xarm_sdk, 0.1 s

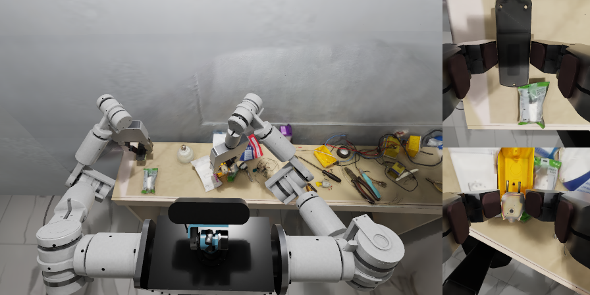R 466 -16 96, 14 11 -98, 48 -88 -3, 26. L 562 405 75, 12 1 -99, 0 -100 -1, 46. Camera -114 -38 1245, 51 3 -86, 2 -100 -2
right.set_servo_cartesian([465.8, -16.1, 95.7, -178.3, -10.3, 28.2])
right.set_gripper_position(220)
left.set_servo_cartesian([562.1, 405.2, 74.8, -179.5, -7.0, -0.2])
left.set_gripper_position(385)

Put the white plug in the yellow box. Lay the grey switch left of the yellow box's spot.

right.set_servo_cartesian([473.2, -12.1, 91.7, -178.1, -10.3, 28.2])
right.set_gripper_position(214)
left.set_servo_cartesian([563.9, 408.3, 65.7, -179.4, -6.8, 0.0])
left.set_gripper_position(380)
